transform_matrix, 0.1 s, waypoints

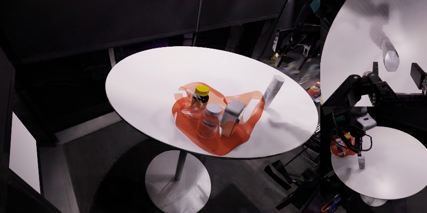R 445 -59 168, 0 -1 -100, 74 67 -1, 53. Camera 282 521 350, 64 -44 -63, -54 -84 4
matrix: -0.672 0.740 0.000 0.445 0.740 0.672 -0.009 -0.059 -0.006 -0.006 -1.000 0.168; gripper: 0.053

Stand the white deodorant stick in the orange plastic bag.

matrix: -0.685 0.728 -0.001 0.449 0.728 0.685 -0.001 -0.063 0.000 -0.001 -1.000 0.164
